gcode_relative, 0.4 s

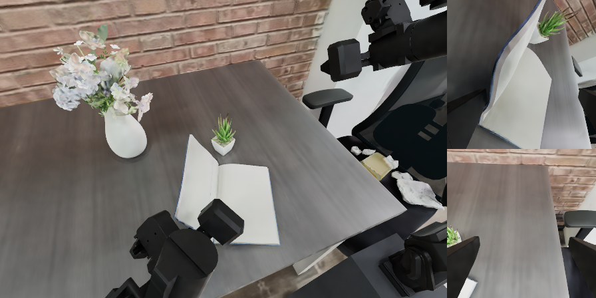R 354 -310 297, 78 1 -62, 1 -100 0, 86. L 217 47 117, 72 -49 -49, 1 -70 72, 86. Camera 44 81 520, 61 -25 -75, -37 -93 1

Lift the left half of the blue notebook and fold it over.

T1 G91 G1 X0.0 Y0.0 Z0.0 A0.0 B0.0 C0.0 S86.0
T2 G91 G1 X-3.2 Y-16.4 Z1.8 A4.6 B-2.9 C-4.8 S86.0
